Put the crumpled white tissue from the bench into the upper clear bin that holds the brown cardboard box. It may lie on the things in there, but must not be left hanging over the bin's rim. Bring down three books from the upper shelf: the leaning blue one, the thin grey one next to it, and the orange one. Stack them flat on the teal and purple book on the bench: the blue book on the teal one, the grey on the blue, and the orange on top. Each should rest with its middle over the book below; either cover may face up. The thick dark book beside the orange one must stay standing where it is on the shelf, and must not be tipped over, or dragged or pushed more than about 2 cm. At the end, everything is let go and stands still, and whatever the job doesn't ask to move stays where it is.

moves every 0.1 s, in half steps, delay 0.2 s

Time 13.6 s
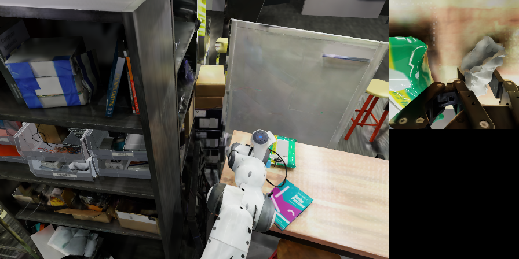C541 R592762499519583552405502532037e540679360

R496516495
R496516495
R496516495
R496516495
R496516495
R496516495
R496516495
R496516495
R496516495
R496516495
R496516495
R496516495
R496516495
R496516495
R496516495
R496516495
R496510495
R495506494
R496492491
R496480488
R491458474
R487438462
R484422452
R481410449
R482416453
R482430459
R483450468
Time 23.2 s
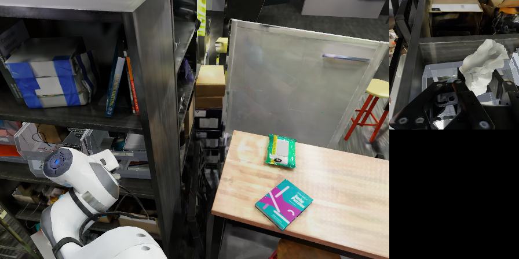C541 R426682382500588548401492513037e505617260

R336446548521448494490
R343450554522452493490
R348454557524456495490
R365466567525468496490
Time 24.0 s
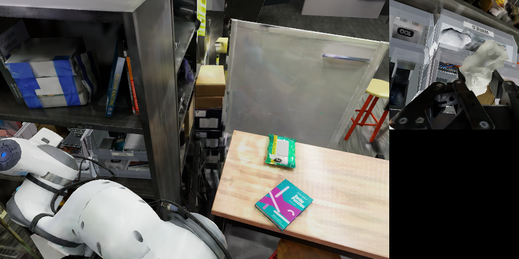C541 R381666394479576562406501467037e495614288

R453504578522514506490
R466510581522520506490
R471514582523524508490
R471518587526528508490
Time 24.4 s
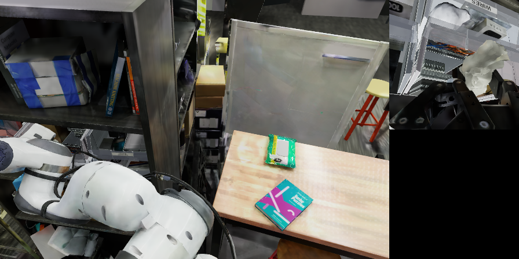C541 R373666405480568570405503469037e490617302

R470522593527532510490
R469526598530532510490
R468528604530532510490
R469530596527524510490
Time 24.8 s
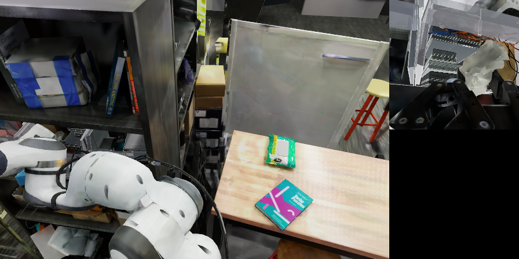C541 R372668416488560579402504482037e487620312

R471530587523518508490
R477528572520510507490
R481524562518506507490
R485518549516502505490
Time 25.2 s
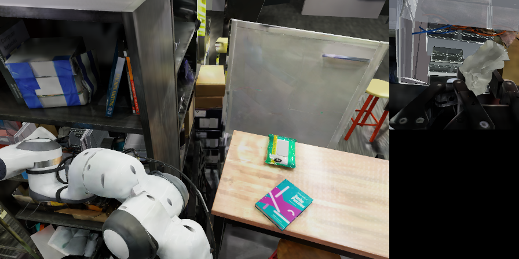C541 R370675432499550587400503497037e478629324

R484514539515500504490
R485506526512498503490
R483502518511498504490
R483498510511498504540
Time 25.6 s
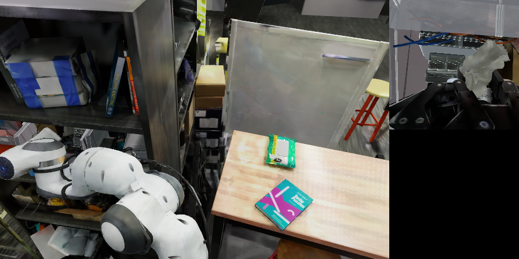C541 R370679440502547588400503500037e475634328

R482494506511498504540
R484496505509496506540
R484494502508496504540
R484494502508496504530
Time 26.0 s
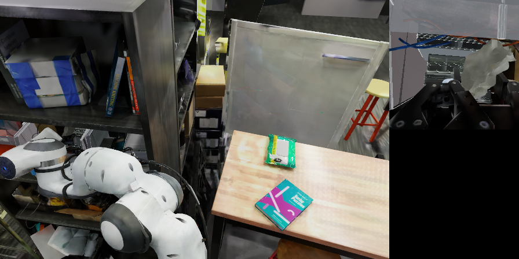C541 R370680441502546589400503501052e474635329

R484494502508496504518
R486496501508498504505
R490500500505498504500
R494500499
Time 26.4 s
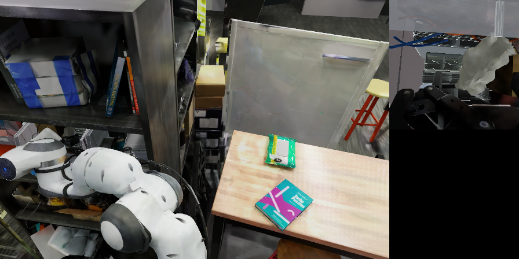C541 R369679442501544590400502500088e474635329

hold
hold
hold
hold
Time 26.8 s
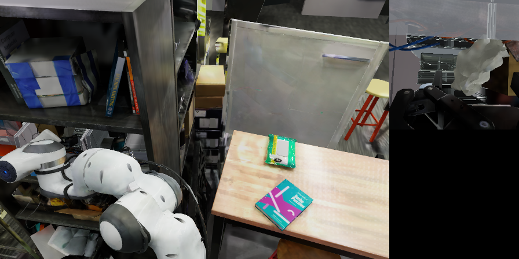C541 R367679442500543590400501499088e474635329

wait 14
R504492495
R503484488
R504464472
R505450456
R506446425
R512450396496502495500
R518460364495502494500
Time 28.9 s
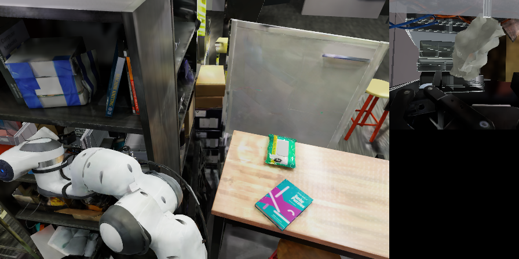C541 R366673440498541591400499498088e475633327

R522466343494504492500
R534464339495504494500
R545460343496506495500
R566446365499508498500
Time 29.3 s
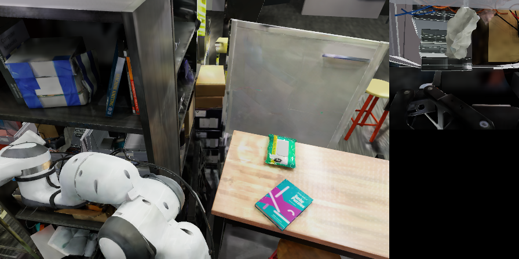C541 R365665423497541591400498497088e478627318

R584434382500508500500
R606414408502510503500
R623400425504510505500
R638390444506510508500
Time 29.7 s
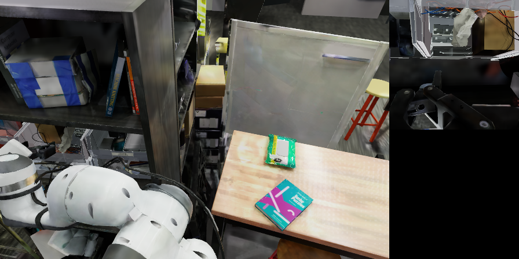C541 R368656406497541591400498498088e483620306

R646386458507508510500
R653386470511506514491
R654390479513502518491
R654396489516500521478
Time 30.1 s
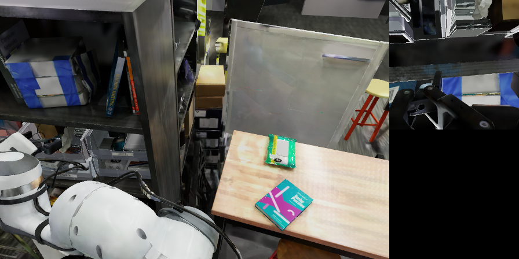C541 R386635397499536593401489503088e496614286

R656402498518500524486
R654414504518500527475
R648426511517498530487
R631462521512500523488
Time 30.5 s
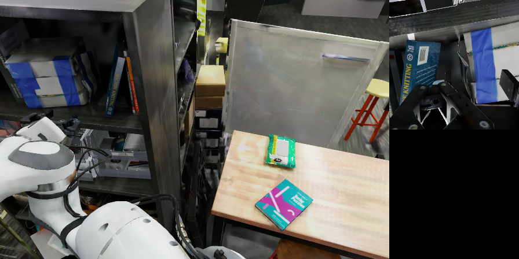C541 R407615398495525597403477501065e508614269

R616490531509500516500
R591518534504500509500
R568534534
R546532525
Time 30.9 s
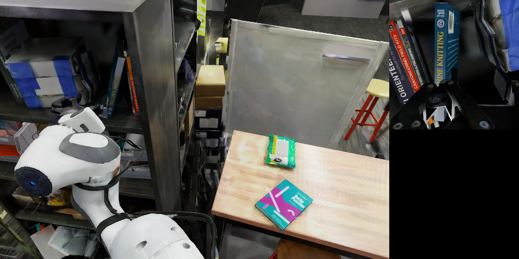C541 R425606402492517598406465499052e514617260

R531524514
R517512502
R509504496
R505502494
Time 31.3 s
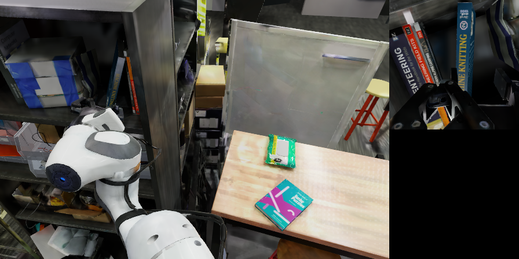C541 R434610408492517598407463498052e515617259

R505500494
R505502494
R506502495
R505500496
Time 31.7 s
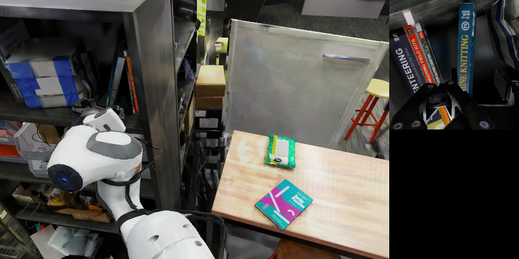C541 R435611408492517598407463498052e515617259

hold
hold
hold
hold
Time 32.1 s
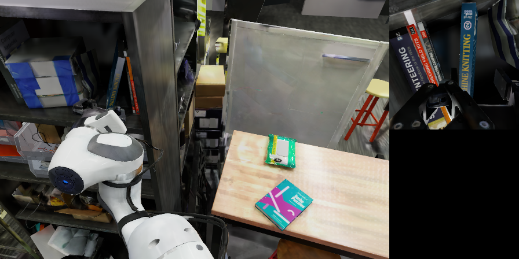C541 R436611407492516598407464498052e516618258

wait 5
R497502510499498498500
R496504518499496498500
R494508539499490498500
R495514559499486498500
R489518578499486498500
R483522590499490498500
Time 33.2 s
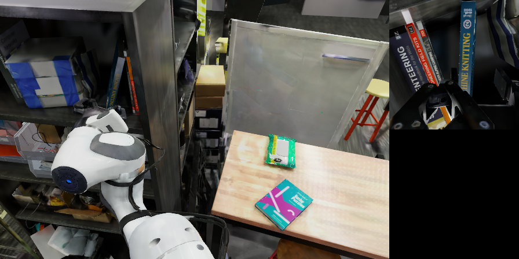C541 R436610409490515598407464496052e515617258

R476514591
R469506588
R467496582
R465492576
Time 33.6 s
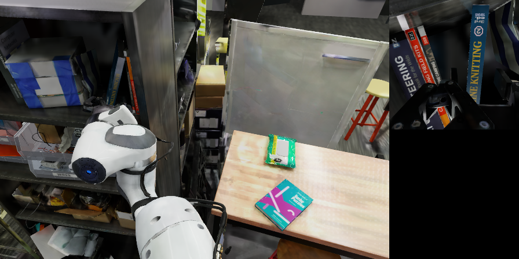C541 R437614417486516598407465492052e512616264

R468492567
R469492558
R472492549
R476492541
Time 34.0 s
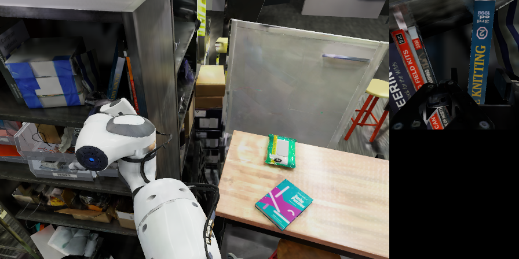C541 R435615425485516598407465492052e510614271

R478492531
R480494527
R482494523
R481496522
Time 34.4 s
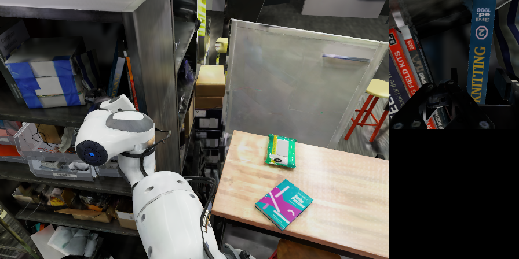C541 R434614428485516598407465492052e509613274

R481496522
R483496520
R488498517
R493498510
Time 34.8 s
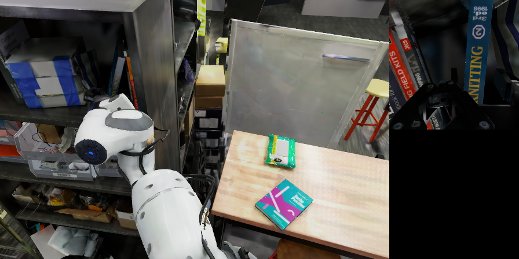C541 R433614429485516598407464491052e508613275

hold
hold
R504498495
R505500494
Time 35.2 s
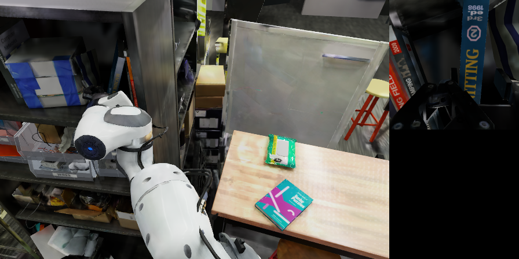C541 R431614432484516597407464491052e507613278

R505500494
R505500494
R505500494
R505500494
R505500494
R505500494
R505502494500502500460
R505502494500502500460
R506502495500502500460
R506504495499502498466
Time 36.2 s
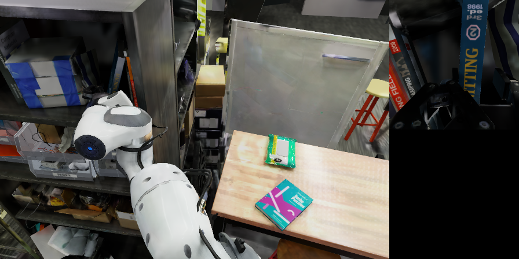C541 R431614432484516597407464491050e507613278

R509506496499502498477
R509508498498502497478
R499494478498500497478
R489478458498500497478
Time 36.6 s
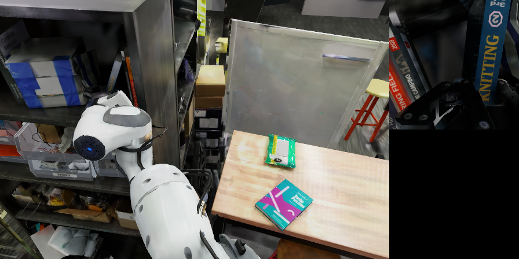C541 R431613431484515598407463491022e507613277

R479472403
R470466350
R470462310
R477460290
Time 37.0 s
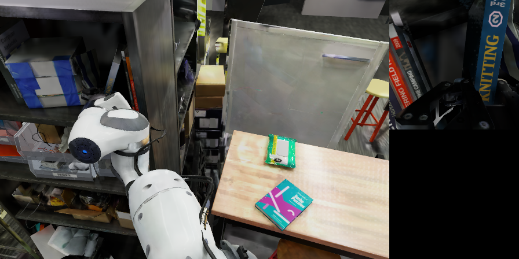C541 R430613425485517597407464492022e509614273

R505464291500502500490
R528468301497504500490
R568476321492508499490
R595480333486510498490
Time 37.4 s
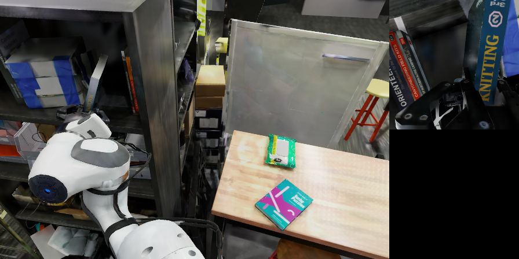C541 R426610397486518598407465493022e518619255

R619490353482510499490
R630496367479510498490
R637514399475510496490
R639528425469510496490
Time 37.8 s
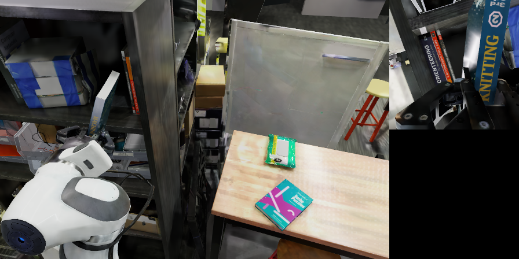C541 R441610373496525597406466505022e532630240

R636550465462508493490
R632566496458508494490
R628578521455506494490
R625586536452506493490
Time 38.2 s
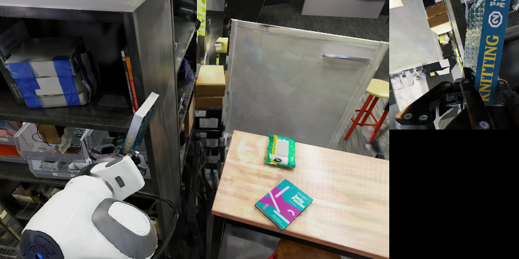C541 R465618363509541591407472522022e543641233

R625588543452506493490
R627584545452508493490
R628582546452510493490
R627580549452510493490
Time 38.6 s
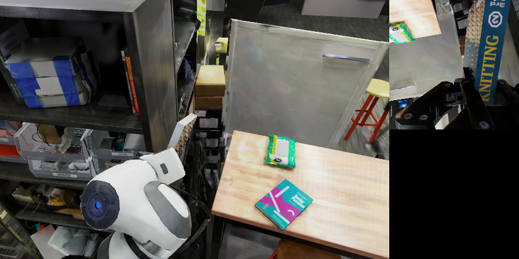C541 R486634367519560578408483536022e547643234

R625578556452512493490
R624578565451512495490
R626578571450514493490
R629576575450516490490
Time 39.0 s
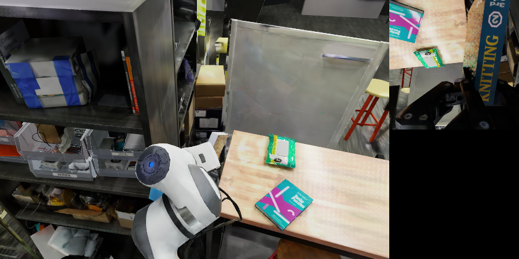C541 R510651372528577558412497547022e546642234

R636570580450516487490
R642566586451516485490
R649564591450518483490
R653564593450518483490
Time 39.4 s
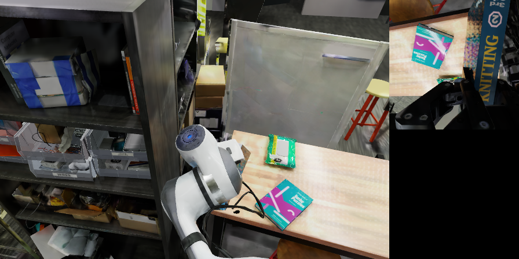C541 R533672377535589529417515554022e539632243

R651562594450518483490
R648560596451516482490
R641554597456514481490
R632552598460514483490
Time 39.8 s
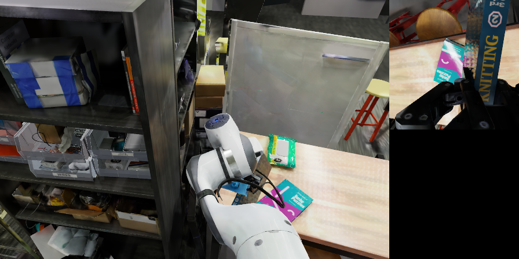C541 R555688383540592501424533556022e531620262

R619548595464512485490
R613546593465512486490
R607544592466510488490
R606544591466510488490
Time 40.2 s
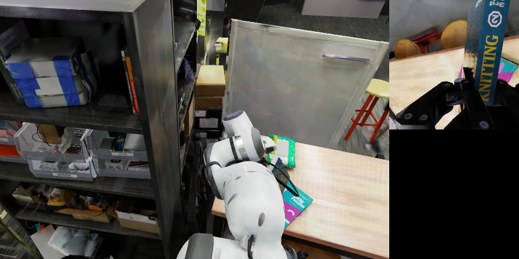C541 R574701388545587478431549553022e522614288

R607546592468510487490
R609550595468508487490
R608566597469508488490
R603580597469506488490
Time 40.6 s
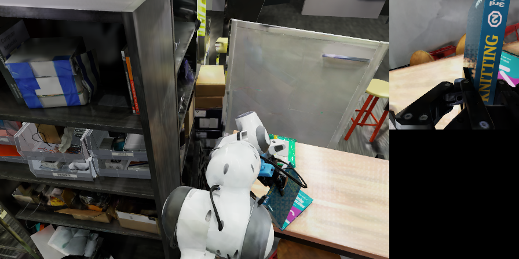C541 R589710393545580460437560548022e514619315

R583602597476504491490
R563622597482500493490
R539612586491496494490
R526596578496494498490
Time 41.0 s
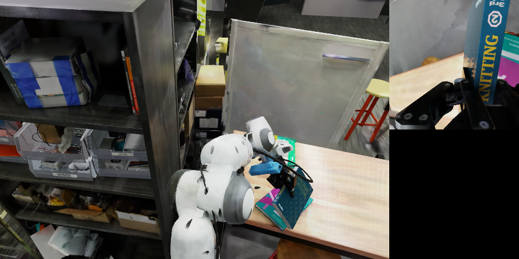C541 R602722398545572448442568544022e512631337

R514562565502492499490
R508538557503494500490
R503518550506494501490
R502508549506494501490
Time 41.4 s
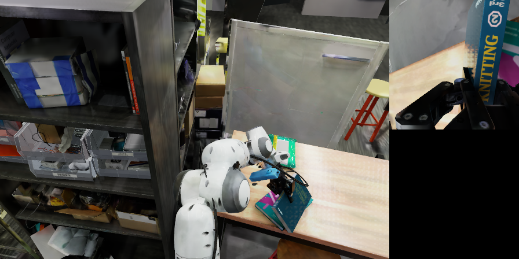C541 R607740403546568443443572540022e514645350

R502508546506494501490
R502508546504494499490
R498514547504494499518
R493518550504496499518
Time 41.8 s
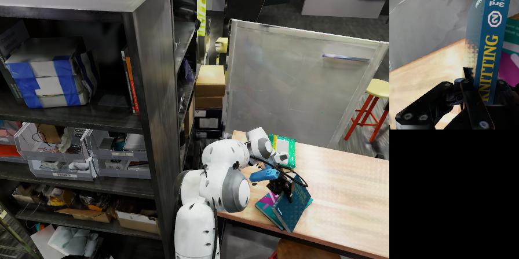C541 R607741404546568443443572540022e514646351

R483528558504496499525
R473538563504496499516
R465546566504496499514
R461550567503498498508
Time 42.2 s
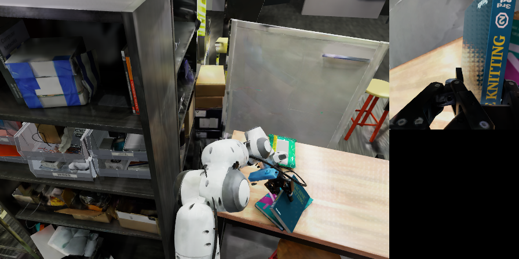C541 R605742406546569444442571540043e514646351

R457548570503498498514
R455542569502498496506
R447528573500498497506
R441518575
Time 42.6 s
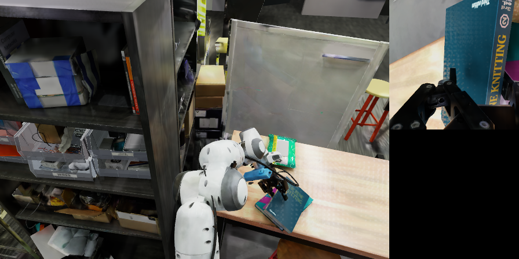C541 R600747410546569445442571540058e513649353

R446510571
R452510566
R465516554
R478520544
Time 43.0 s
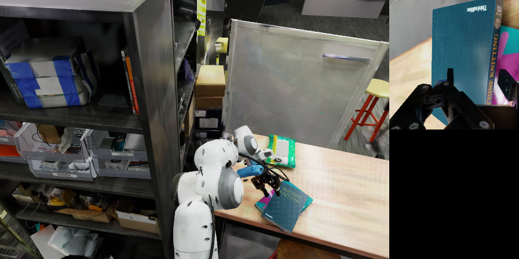C541 R593747416547569444442571539061e511652355

R485522536
R488524534
R488522534
R488522534
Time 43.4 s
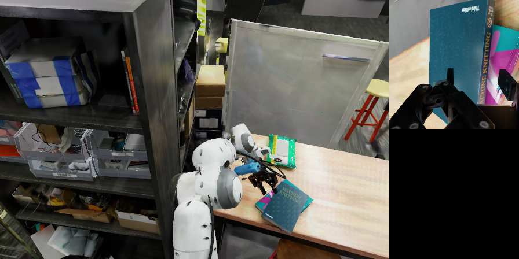C541 R591747417547568444442572539061e510653356

R491518532
R495512526
R498506517
R500498507
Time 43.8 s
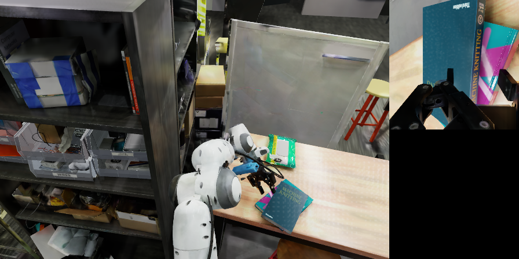C541 R590749420547569445442571540061e510655357

R501494502
R500492497
R499494496
R499498496
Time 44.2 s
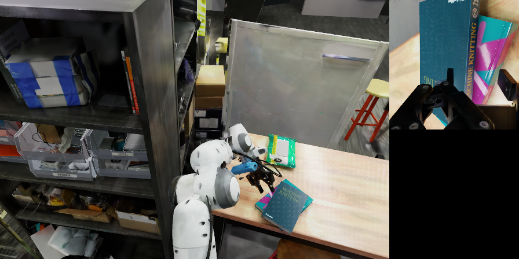C541 R590750422548569445443572539061e510658359

R496500495
R496500495
R496500495
R496500495
R496500495
R496500495
R490482493
R482466493
R463422488
R448382484503496500500
R441350475506488498500
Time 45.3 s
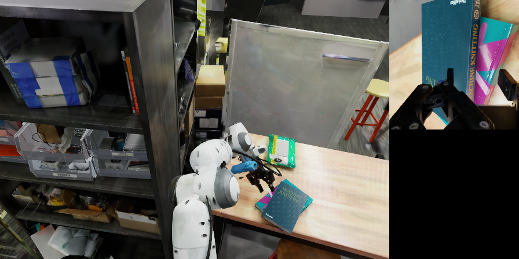C541 R589748422548569445443572540061e509656357

R438332464508480494500
R441334452510472493500
R444342442511468492500
R447352440514466492500
